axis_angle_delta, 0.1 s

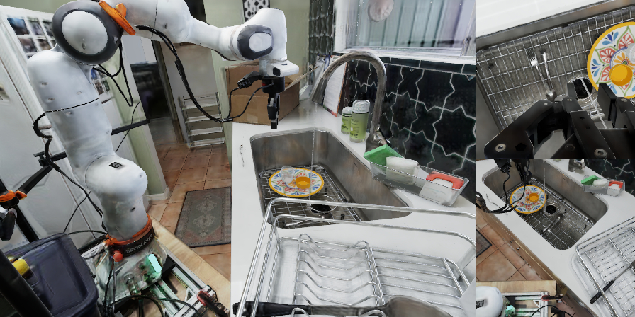R 521 -159 424, 1 4 -100, 88 48 2, 30. Camera -124 -642 697, 61 66 -44, 69 -72 -12

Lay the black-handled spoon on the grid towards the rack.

position: -8.2 -5.3 2.0; rotation: 0.04 0.81 0.58 3.4; gripper: 2.5
